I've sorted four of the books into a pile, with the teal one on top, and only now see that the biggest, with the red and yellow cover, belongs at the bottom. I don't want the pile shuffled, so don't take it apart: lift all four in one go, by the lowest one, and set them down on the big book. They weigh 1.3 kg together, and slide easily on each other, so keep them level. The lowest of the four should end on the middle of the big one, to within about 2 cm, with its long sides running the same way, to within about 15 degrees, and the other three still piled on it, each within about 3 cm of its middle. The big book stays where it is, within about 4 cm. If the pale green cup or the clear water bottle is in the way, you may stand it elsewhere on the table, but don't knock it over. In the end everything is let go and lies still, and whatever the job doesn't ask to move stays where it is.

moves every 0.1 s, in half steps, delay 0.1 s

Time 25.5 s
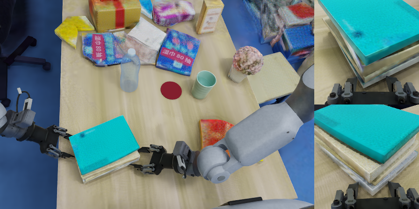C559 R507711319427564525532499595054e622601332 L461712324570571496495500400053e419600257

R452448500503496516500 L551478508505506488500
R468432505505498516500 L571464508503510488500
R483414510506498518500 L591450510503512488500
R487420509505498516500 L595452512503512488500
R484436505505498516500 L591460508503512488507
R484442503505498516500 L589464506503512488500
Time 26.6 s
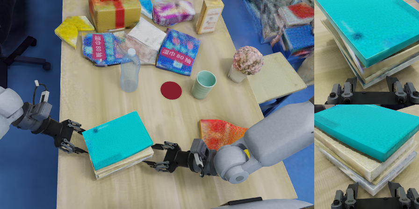C559 R518704320428563529536499593055e633595329 L473706326570571493490500401054e420598259

R478444506505498516500 L583466505503510488500
R483444508505498516500 L587464504503512486500
R487444507505498516500 L589464506503512486500
R487444507505498516500 L589464504503510488500
R487444507505498514500 L589464502501510488500
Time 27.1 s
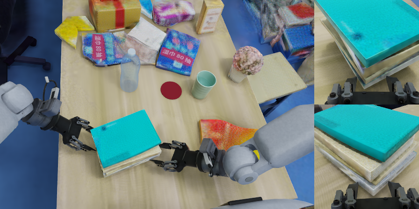C559 R525702321429563530538499592055e639593327 L479704328570571491488500401054e421598261

R485444507505498514500 L589462504503512486500
R485446507505498516500 L589462502503512486500e508506519
R478448504505496516500 L580466499501510486500
R480450504505496516500 L582468499501510486500
R484450505505496516500 L586468498501510488500
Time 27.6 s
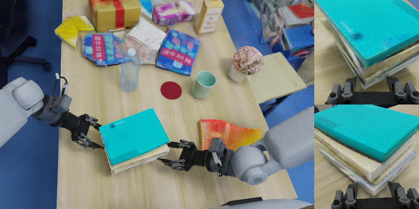C559 R531701322429563532541499591055e645590324 L486702329570570489485499401054e422598264

R486450505505498514500 L590466500503512488500
R486448505507498513500 L588466500503512486500
R486448505507498515500 L590466500503512486500
R488450505505496516500 L590466498501512486500
R488450505505496514500 L590466496501512486500
